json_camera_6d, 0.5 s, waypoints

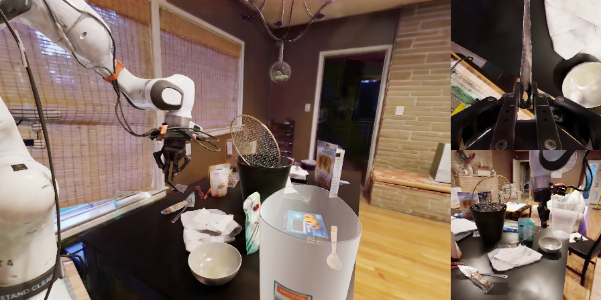R -194 99 764, -16 98 7, 99 16 -2, 17. Camera 531, 2 -98 -20
{"arm": {"position": [-0.194, 0.099, 0.764], "rotation": [0.029, -0.062, 0.998, 0.986, 0.165, -0.019], "gripper": 0.017}}

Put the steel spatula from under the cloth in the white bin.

{"arm": {"position": [-0.199, 0.019, 0.718], "rotation": [0.093, 0.188, 0.978, 0.994, 0.040, -0.102], "gripper": 0.000}}
